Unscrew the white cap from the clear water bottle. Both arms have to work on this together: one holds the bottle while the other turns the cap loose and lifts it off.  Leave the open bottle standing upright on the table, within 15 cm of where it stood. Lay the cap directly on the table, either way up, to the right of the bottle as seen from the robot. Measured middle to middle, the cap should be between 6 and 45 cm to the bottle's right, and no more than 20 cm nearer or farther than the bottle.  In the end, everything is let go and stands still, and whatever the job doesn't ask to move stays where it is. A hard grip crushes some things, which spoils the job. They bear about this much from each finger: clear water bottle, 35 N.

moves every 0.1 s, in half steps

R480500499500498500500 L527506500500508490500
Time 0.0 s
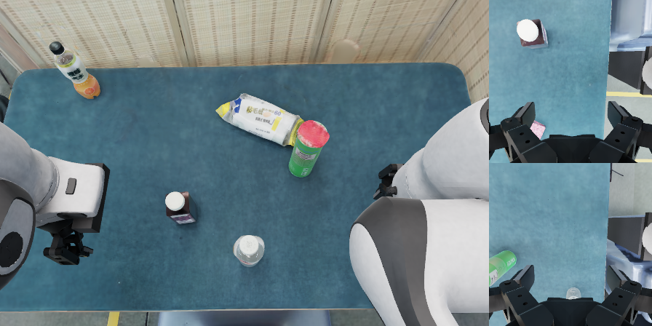C567 R558643280502600499498499400085e556559162 L432645282501600497499497400085e431558166

R457498498500496500500 L554510499501514480500
R420498497500492500500 L598526496502522459500
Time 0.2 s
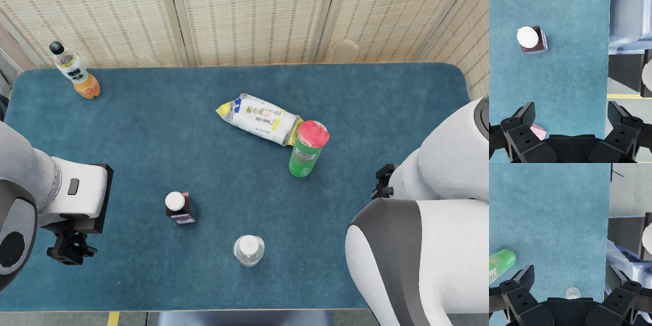C567 R556643280502600499499499400085e556559162 L436645282505600497496498400085e430558166

R390500493501490502500 L630540491501526445500
R370502490501490502500 L644560484500524434500
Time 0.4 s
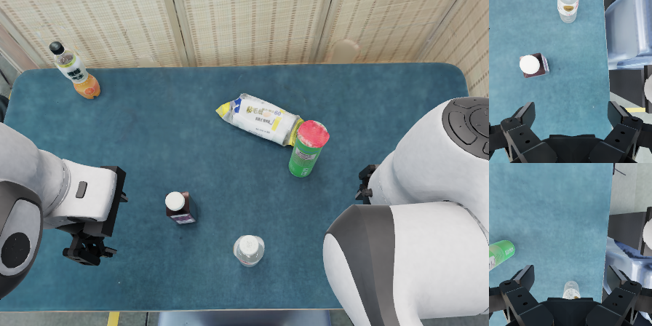C567 R548643280502600499503499400085e556559162 L446647282519598497489499401085e427558166

R367504489501490502500 L645576480497518431500
R366510491501490502500 L638592477495510429500
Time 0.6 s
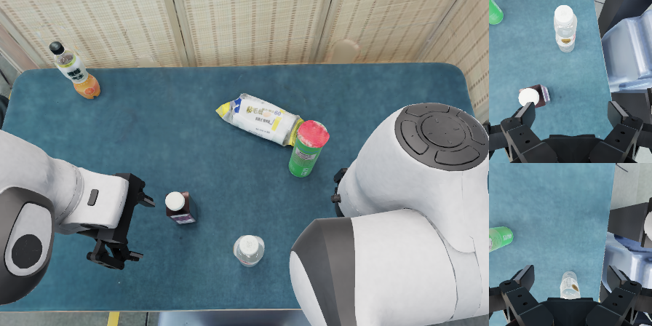C567 R538643279502600500506500400085e557559162 L457651280536593496485501401085e422557169

R370514494500490502500 L630602475493502428500
R371524497499490504500 L616616473492490426500
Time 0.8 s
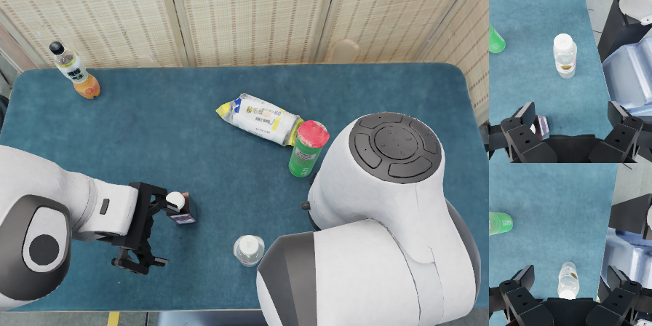C567 R529643278502600501510501400085e557559163 L468657278554584494485503401085e419556174

R370530499497490503500 L606628473491482428500
R372544499497490503500 L584642476494472426500
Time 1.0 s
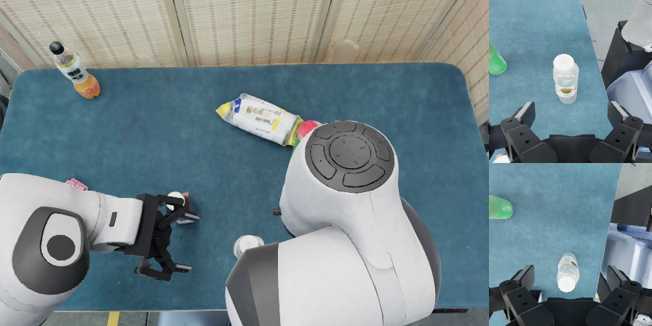C567 R520645277502600501513501401085e557558165 L477664276571570495490503401085e416554182

R374552500497490503500 L569654480495464429500
R391558500497492503500 L542652490497460437500e601486741
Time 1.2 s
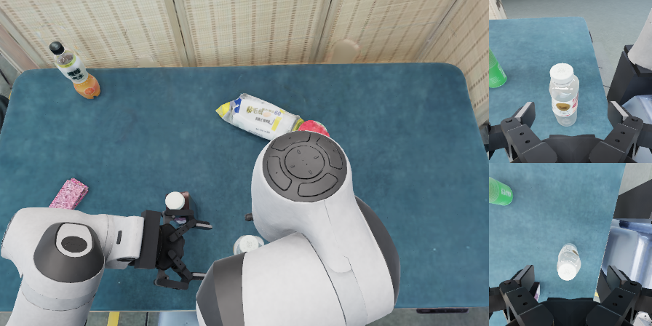C567 R511648277501600502517502401085e557556169 L483673274584554501500502400085e417552194

R405560499495492503500 L525648498499460446500e645512763
R430554499495496503500 L508626508502466459500
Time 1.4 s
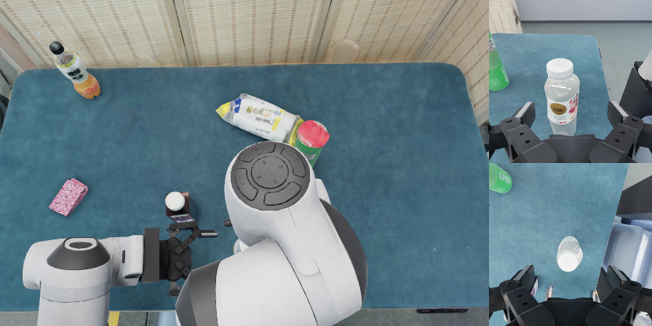C567 R505652277501600502520502402085e556555172 L486681272591540510510500401085e425551209

R448546502495498503500 L496608516503472472500
R467530502 L491576520504482484500
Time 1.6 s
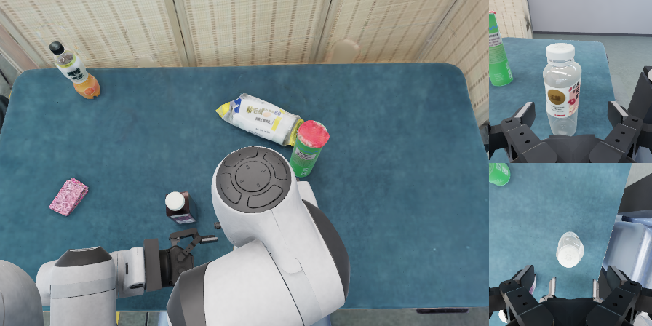C567 R502655277501600501521501402085e555554175 L486688272593534516517499401085e433554223

R477518501 L491548520502490492500e563536594
R482508500 L496524517503496497500
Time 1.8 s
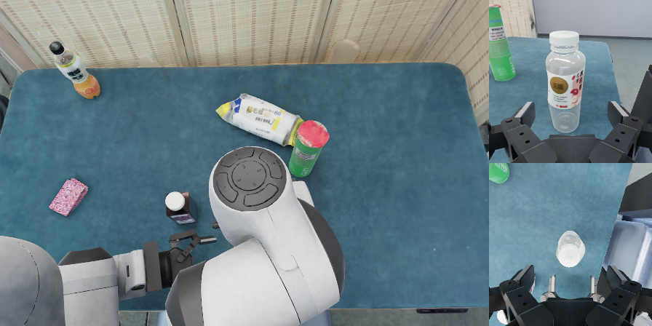C567 R502657277501600501521500402085e554553177 L485691273593532518519499402085e437556230

R484504498 L499510514
R484504498 L502504509
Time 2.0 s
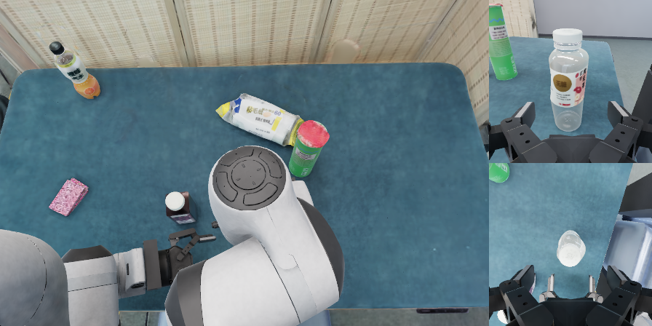C567 R502656277501600501521500402085e554553177 L485692274593532518519499402085e438557231

R486506499 L501504504
R488506499 L501506502
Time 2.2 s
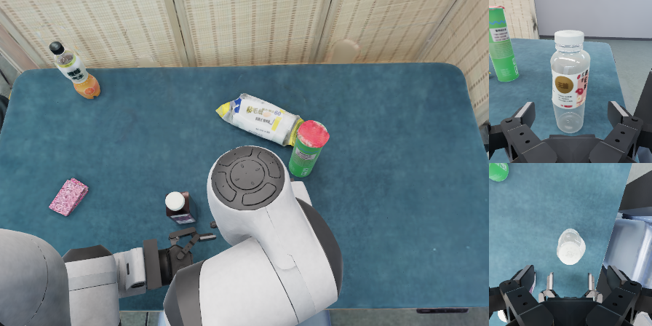C567 R501657277500600500520500402085e554553177 L485692274593531519520500402085e439557231

R492506500 L500506500
R496504499 L500506500
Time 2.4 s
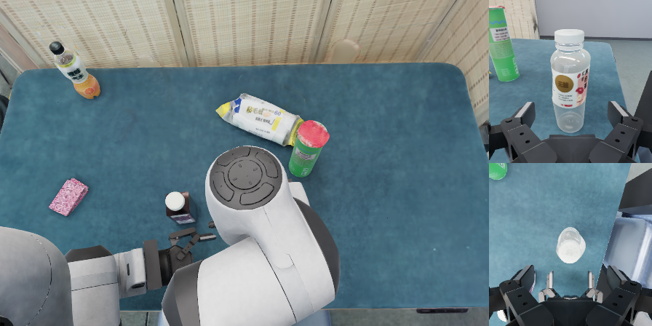C567 R500657277500600500520500402085e554553178 L485692274593531519520500402085e439557232

hold
hold
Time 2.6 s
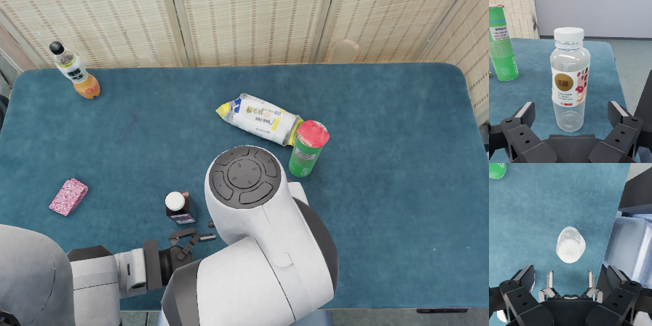C567 R500657277500600500520500402085e554553178 L485693274593531519520500402085e440558233

hold
hold
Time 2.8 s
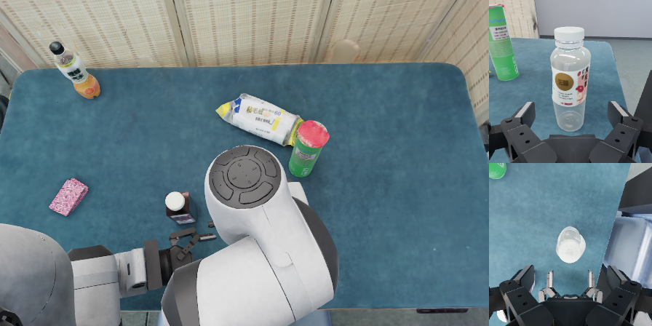C567 R500657277500600500520500402085e554553178 L485693274593531519520500402085e440558233

hold
R502514500 L516502504
R503530503 L531504508
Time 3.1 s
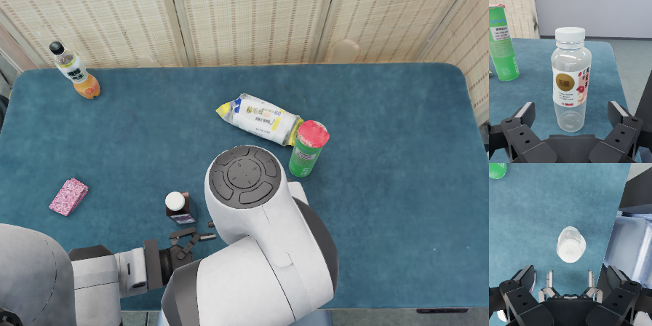C567 R500658277500600500520500402085e554553179 L486693275593531520521500402085e440558233

R506554501500500500490 L555506512
R508576500500500498490 L573510512
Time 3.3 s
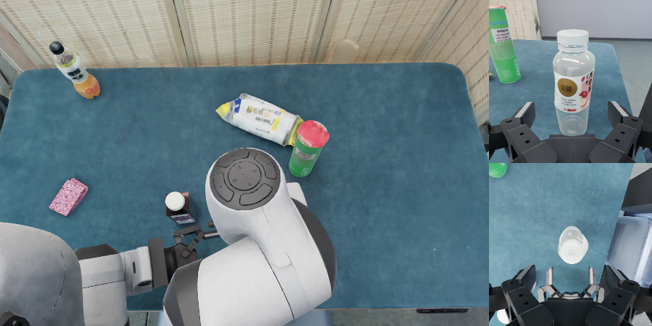C567 R499660278499600500520500402079e553552180 L489692276593530521522501402085e442558233

R509582498499500498489 L578512511
R509580498 L574512510
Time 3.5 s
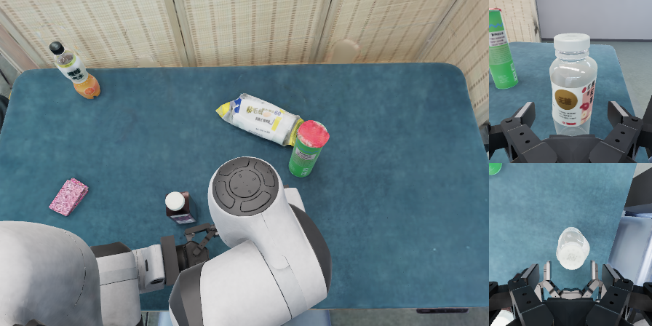C567 R499666278499600500520500402072e552552184 L495692277593529520521502402085e445558233

R509564498500500498495 L558512508
R510550500 L544512507495502503500
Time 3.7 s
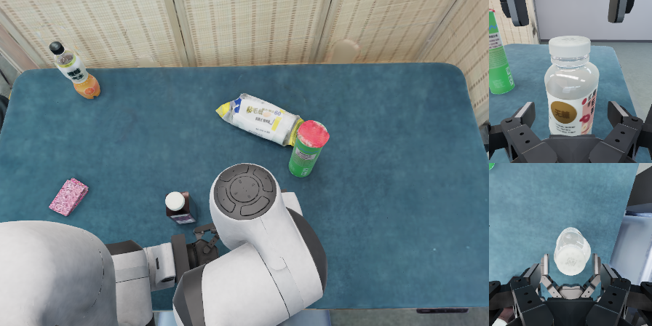C567 R499671277499600500520500402070e551551187 L500693277594529520520502402085e447559233

R510534500 L528512505495500505500
R512522501 L516510504493500504500
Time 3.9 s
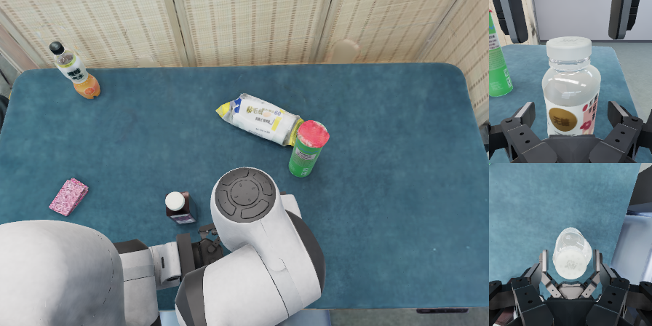C567 R499673277499600500520500402069e551551188 L502693278594529520520503402085e448559234

R512512501 L510508502493500504500
R512508501 L506508501493500504500
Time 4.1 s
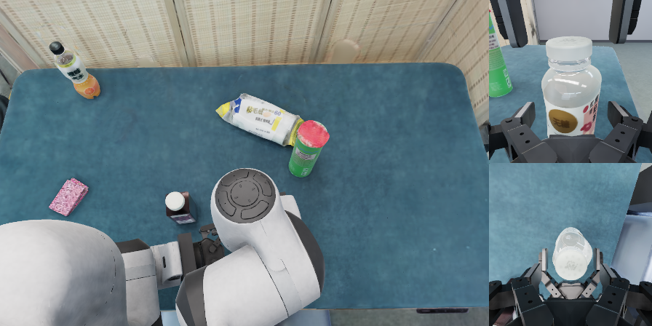C567 R499674277499600500520500402069e551551189 L502693278594529520520503402085e449560234

R512506501 L504508501493498504500
R514506501 L504508501493498504500
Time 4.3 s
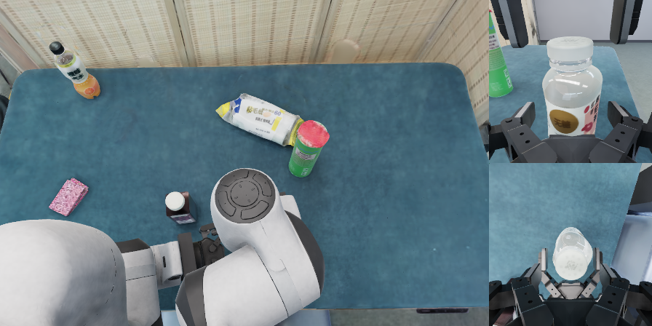C567 R499674277499600500520500402069e551551189 L502693278594529520520502402085e449560234

R514506501 L504508499493500504463
R514506501 L504506499495500505463
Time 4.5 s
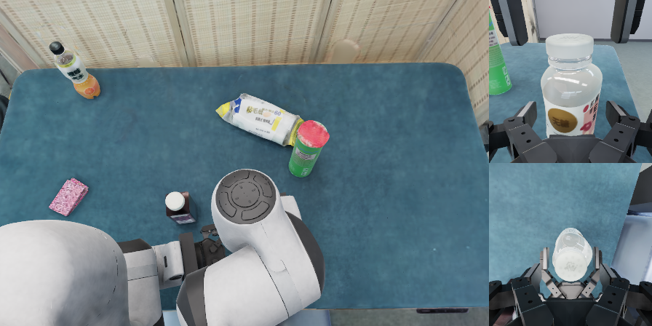C567 R499674277499600500520500402069e551551189 L503694278593530519520501402077e449560234

R512504501 L502502500495500503467
R508500502 L500498502498500501476
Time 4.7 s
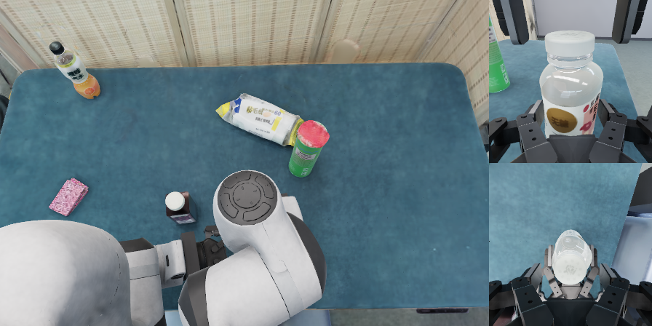C567 R500675277500600500519500402069e551551189 L503694278593531519520500402060e449560234

R506498501 L498496501500500500485
L496496501500500500491
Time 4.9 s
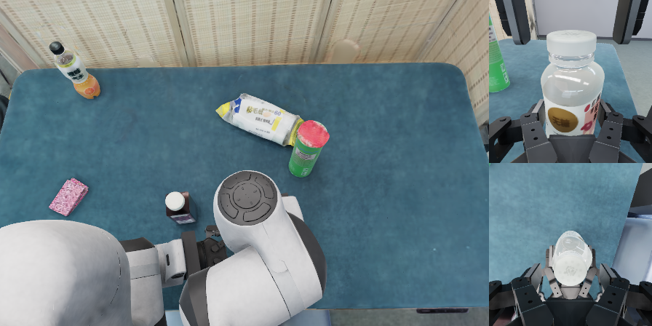C567 R500675277500600500520500402069e550551189 L503694278593531519520500402058e449560234

L496496499500500500491
L496496499500500500491
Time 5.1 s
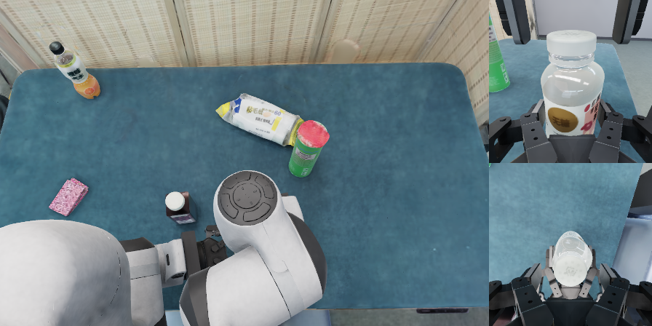C567 R501675277500600500520500402069e550551189 L503694278593531519520500402058e449560234

L496496499
L496496499
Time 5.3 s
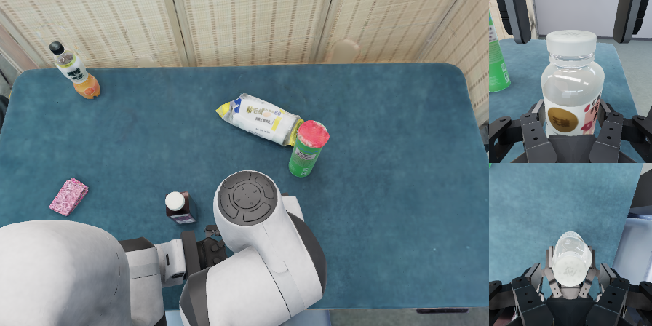C567 R501675278500600500520500402069e550551189 L503694278593532519520500402058e449560233

L499496498
L499496496
